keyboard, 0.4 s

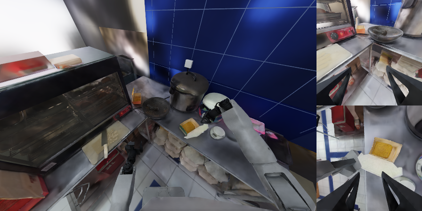R 365 609 414, -40 92 6, 62 22 75, 53. L -195 769 296, 0 32 95, 100 0 0, 89. Base. Camera 892, 0 72 69, 100 0 0

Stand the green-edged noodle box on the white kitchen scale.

R> x1 B 20 -4 0.4
